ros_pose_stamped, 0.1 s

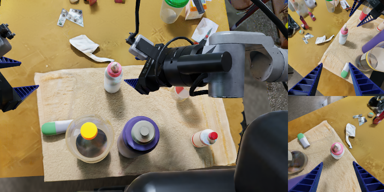R 360 105 219, 29 58 -76, 90 -44 0, 72. L 298 344 329, 41 -54 -73, -80 -61 0, 63. Camera 104 190 860, 27 -17 -95, -4 -99 16
right_pose: {position: {x: 0.3598, y: 0.1046, z: 0.2190}, orientation: {x: -0.796, y: -0.497, z: -0.292, w: 0.181}}
right_gripper: {position: 0.0720}
left_pose: {position: {x: 0.2976, y: 0.3439, z: 0.3291}, orientation: {x: 0.834, y: -0.413, z: 0.328, w: 0.162}}
left_gripper: {position: 0.0626}

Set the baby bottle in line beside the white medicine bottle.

right_pose: {position: {x: 0.3627, y: 0.1093, z: 0.2147}, orientation: {x: -0.796, y: -0.498, z: -0.294, w: 0.181}}
right_gripper: {position: 0.0726}
left_pose: {position: {x: 0.2975, y: 0.3439, z: 0.3291}, orientation: {x: 0.834, y: -0.413, z: 0.328, w: 0.162}}
left_gripper: {position: 0.0629}
